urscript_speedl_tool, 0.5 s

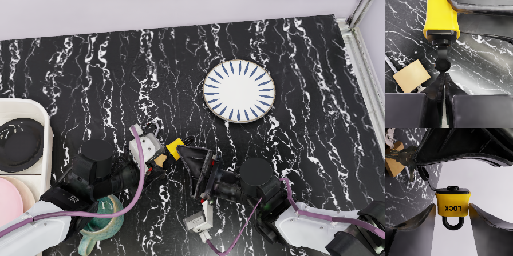R -27 708 256, -92 21 34, -23 -97 -2, 47. L -83 756 240, 75 49 46, 56 -9 -82, 2. Camera 847, -1 91 42, 100 1 0

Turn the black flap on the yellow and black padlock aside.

speedl(in_tool([-0.001, 0.000, -0.001, 0.00, 0.00, 0.00]), a=5) # right
rq_move(254) # right
speedl(in_tool([-0.001, 0.000, 0.001, 0.00, -0.01, 0.01]), a=5) # left
rq_move(255) # left
